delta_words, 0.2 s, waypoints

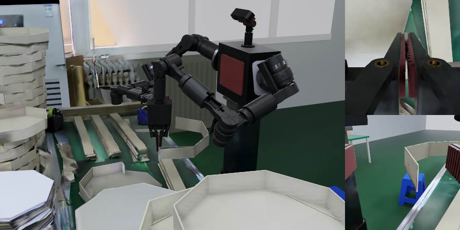R -52 617 1906, 76 0 -65, -65 0 -76, 84. L -57 680 1474, -3 98 21, 100 1 7, 2. Camera 920, 0 34 94, 100 0 0

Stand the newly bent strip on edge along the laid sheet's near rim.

R left 2 up 3 away 5 tipaway 0 open 1 L right 0 close 2
